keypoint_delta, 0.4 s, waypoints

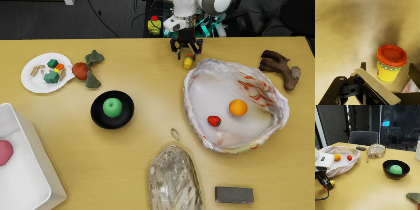R 139 782 654, 14 95 -29, 93 -23 -29, 66. Camera 818, 0 88 47, 100 0 0

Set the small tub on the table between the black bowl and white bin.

R504508492498501500506498497
